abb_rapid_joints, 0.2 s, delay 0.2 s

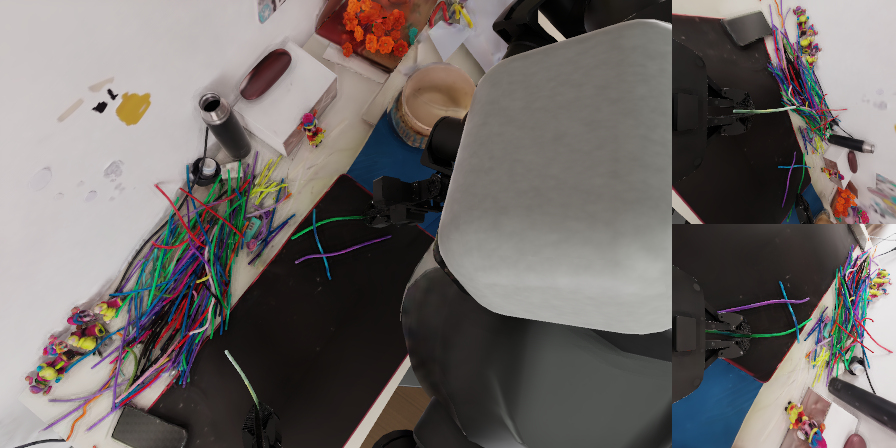R joints -44 -58 106 -136 -72 17 -56, 215 -69 35, 45 32 -83, 58 -81 0, 5. L joints 77 16 49 -142 22 22 -42, 169 383 146, 60 -32 -73, -47 -88 0, 5. Camera 175 117 863, 11 -15 -98, -82 -57 0
T_ROB_R: MoveAbsJ [-44.4,-57.7,106.1,-135.9,-72.3,16.8,-56.0], vmax, fine, tool0;
T_ROB_R: g_MoveTo 5.5;
T_ROB_L: MoveAbsJ [76.7,15.8,48.9,-142.0,22.4,21.5,-42.1], vmax, fine, tool0;
T_ROB_L: g_MoveTo 4.9;

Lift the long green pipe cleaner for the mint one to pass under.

T_ROB_R: MoveAbsJ [-44.5,-57.7,106.0,-136.0,-72.3,16.8,-56.1], vmax, fine, tool0;
T_ROB_R: g_MoveTo 3.8;
T_ROB_L: MoveAbsJ [73.0,16.8,43.7,-142.4,23.0,26.2,-39.9], vmax, fine, tool0;
T_ROB_L: g_MoveTo 0.0;
